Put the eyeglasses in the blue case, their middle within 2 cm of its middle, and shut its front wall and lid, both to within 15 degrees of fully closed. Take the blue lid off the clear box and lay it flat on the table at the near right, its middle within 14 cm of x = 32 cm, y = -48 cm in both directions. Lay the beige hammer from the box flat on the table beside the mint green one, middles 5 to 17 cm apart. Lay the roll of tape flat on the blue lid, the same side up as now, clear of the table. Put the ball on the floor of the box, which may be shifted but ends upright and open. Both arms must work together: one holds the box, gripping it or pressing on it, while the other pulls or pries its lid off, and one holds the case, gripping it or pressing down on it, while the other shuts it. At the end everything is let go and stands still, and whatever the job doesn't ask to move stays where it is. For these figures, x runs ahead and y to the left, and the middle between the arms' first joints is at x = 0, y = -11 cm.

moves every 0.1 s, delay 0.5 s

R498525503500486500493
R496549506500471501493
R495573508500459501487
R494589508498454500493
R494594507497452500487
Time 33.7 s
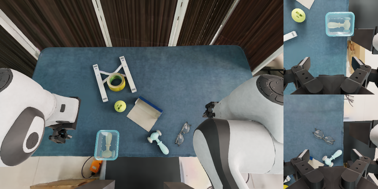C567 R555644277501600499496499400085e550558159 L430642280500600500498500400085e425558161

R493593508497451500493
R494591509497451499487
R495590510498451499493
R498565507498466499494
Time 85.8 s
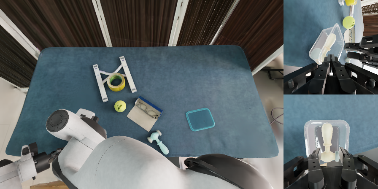C567 R433695274499600497595500469039e517564226 L414695263573552544545414526001e410552211

R493519505503501498500 L501505498
R493515505503501498500 L501505498
R492512505503501499500 L501505498
R492510506503501499500 L500504498
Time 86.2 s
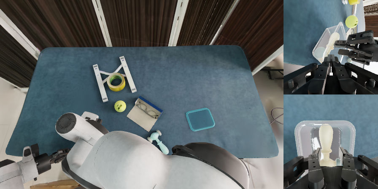C567 R433705274499600497595500469039e513568231 L414697262573552544545415527001e409553215

R492509506 L500502499
R493509506
R493509506
R493508505
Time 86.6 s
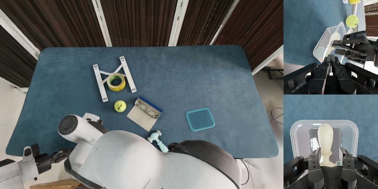C567 R433708274499600497595500469039e512569232 L415698262573553543545415527001e409553216

R493506504
R495504503
R498501502
hold
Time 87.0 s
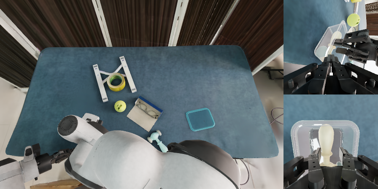C567 R433709274499600498595500469039e512570232 L415699262574553542546415527001e409554218

R501497500
R502497500
R502497499
R502498499
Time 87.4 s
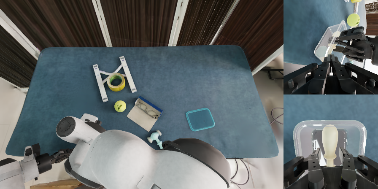C567 R431711275500600500595500468039e510572233 L415699262574553542546415527001e409554218

R502498499
R502498499
R502498499
R502498499
R502498499500500500461
R502498499500500500461
R502498499499500500463
R503499499499500499477
R503499498499500499479
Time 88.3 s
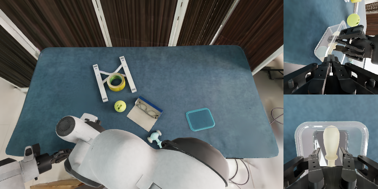C567 R431711275500600500595500468039e509572233 L415699262574553542546415527001e409554218

R502499498499500500479
R501499499500500500479
hold
hold
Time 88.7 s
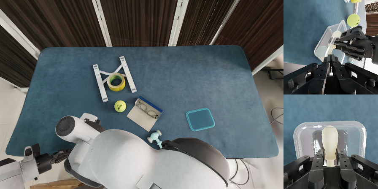C567 R431711276499600500595501468021e509572233 L414699262573553543546415527001e409554217

hold
hold
R500492499
R500484499
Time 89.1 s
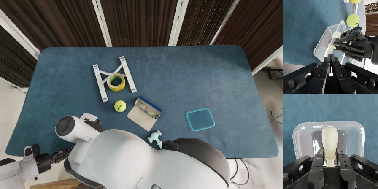C567 R431710275500600500595500468021e510571233 L414699262573553543546415527001e409554217

R500476499
R500471499
R500478498
R500487498
R499496497
R499502496
R498504496
R497503497
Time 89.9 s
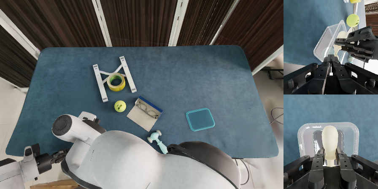C567 R432704276501600501595500468021e512569231 L415699262573553543545415527001e409554217

R497502498
R497502499
R497502500
R498502501
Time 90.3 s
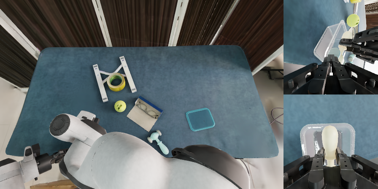C567 R432702276501600502595500468021e513567229 L415699262573553543546415527001e409554217

R498502501
R498502501
R498502501
R498502501
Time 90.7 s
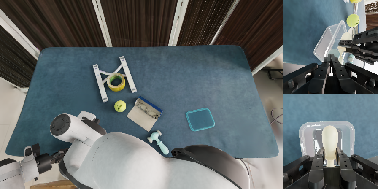C567 R432702275500600500595500467021e514567229 L415699262573553543546415527001e409554217

R497501501
R497501501
R497500502
R497500502
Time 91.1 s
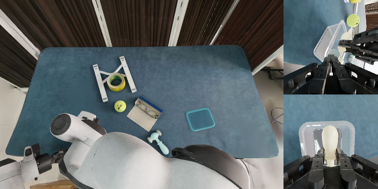C567 R432702275500600500595500468021e514567229 L415699262573553543546415527001e409554217

R498500502
R499500501
hold
hold
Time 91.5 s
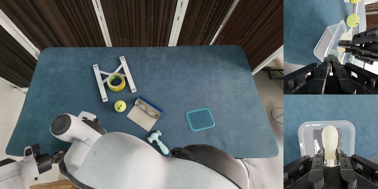C567 R432702275500600500595500468021e513567229 L415699262573553543546415527001e409554217

R500476500 L487494492
R500452500 L473487485500499500499
R505432500500499500490 L460472478
R512419500500498499490 L450458476
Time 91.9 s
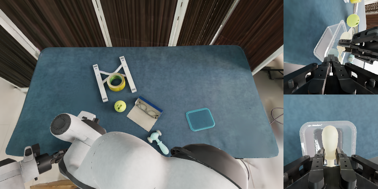C567 R432702275500600500595500468021e513567229 L415699262573553543546415527001e409554216

R536431500501492499490 L447447478503498500499
R558450500501487498490 L449439480504498499499
R581474499501483498490 L466453487504498499499
R598491498500480497490 L481470493
R605499496501479498490 L495487496
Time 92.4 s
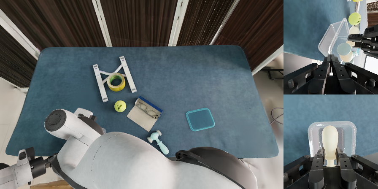C567 R429693276498600499595501468021e516565227 L409696256573554541546416529001e409553210

R605499496502478499490 L503497495499504497499
R604497496502478500490 L505501493498504497499
R602494495502478500490 L504502493497504497499
R600493495503478500490 L502503494497503498499
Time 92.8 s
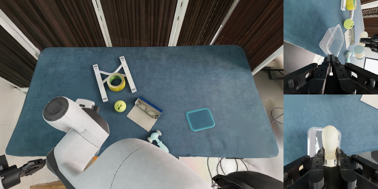C567 R441678279498600499598502482021e527557219 L394682251571554545546416528001e413551189

R598493495503478500490 L500503496498502498499
R596495495502478500490 L498503497
R595496494502478501490 L497502499
R594497495502477501490 L496501500
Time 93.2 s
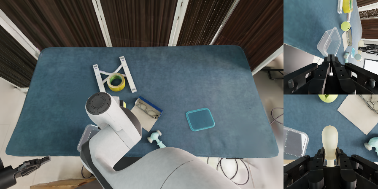C567 R469679282500600497600500507021e537552210 L394679251571553547546415527001e415552185

R594497495502477500490 L497500501
R587502494503478499490 L498499501
R579507493502480499490
R554524491502485499490
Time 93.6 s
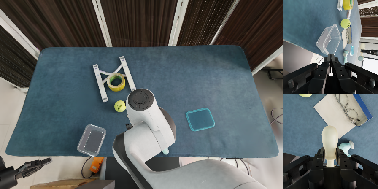C567 R497678284500600497595501530021e547550200 L395680249573552544545415528001e414552186

R533539490501490499490
R514554489501494499490
R505565489500497498490
R502564491499498498490
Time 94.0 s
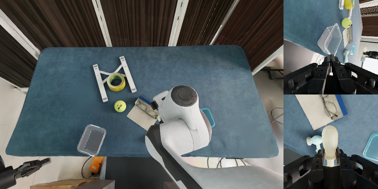C567 R525678287499600498586502551021e553550194 L394680249573553543545415528001e413551188

R501559492498499498490
R500547494
R500537495
R500528497
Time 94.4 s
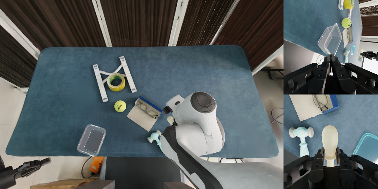C567 R536687287498600501581501559021e554550198 L394680249573553543545415528001e413551188

R499522498
R498517499
R498514498
R497510498
